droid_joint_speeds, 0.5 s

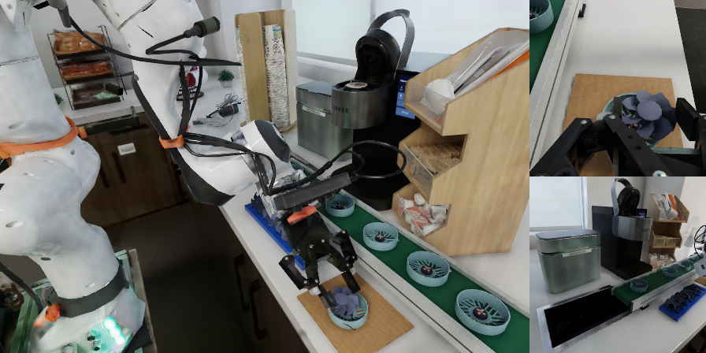R joints -25 2 5 -151 -88 127 -34, 356 -300 53, -4 -82 -57, -100 4 2, 50. Camera 95 -566 488, 41 77 -48, 85 -52 -10

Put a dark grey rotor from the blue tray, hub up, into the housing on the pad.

[0.00, 0.03, 0.00, 0.00, 0.02, 0.00, -0.01, 0.88]
